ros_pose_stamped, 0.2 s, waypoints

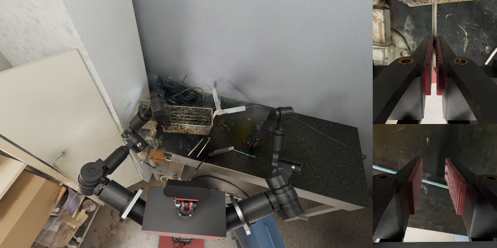R 438 -429 92, -2 3 -100, -2 -100 -2, 25. L 459 156 197, 11 -7 -99, -9 -99 6, 3. Camera -187 6 1314, 52 2 -85, 7 -100 2
right_pose: {position: {x: 0.4383, y: -0.4293, z: 0.0921}, orientation: {x: -1.000, y: 0.009, z: 0.012, w: 0.013}}
right_gripper: {position: 0.0248}
left_pose: {position: {x: 0.4588, y: 0.1557, z: 0.1975}, orientation: {x: 0.997, y: -0.045, z: 0.056, w: 0.035}}
left_gripper: {position: 0.0034}

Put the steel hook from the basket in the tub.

right_pose: {position: {x: 0.4383, y: -0.4293, z: 0.0921}, orientation: {x: -1.000, y: 0.008, z: 0.012, w: 0.012}}
right_gripper: {position: 0.0249}
left_pose: {position: {x: 0.5233, y: 0.2159, z: 0.2084}, orientation: {x: 0.996, y: 0.003, z: 0.072, w: 0.053}}
left_gripper: {position: 0.0000}
